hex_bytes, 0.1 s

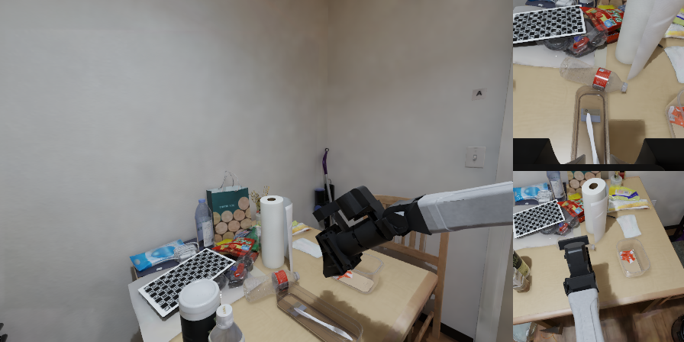R 180 345 490, -47 66 59, 76 -4 65, 29. Camera 525, -1 14 99, 100 4 0

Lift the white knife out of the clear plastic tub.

7E77E98AE8087E07E8B96
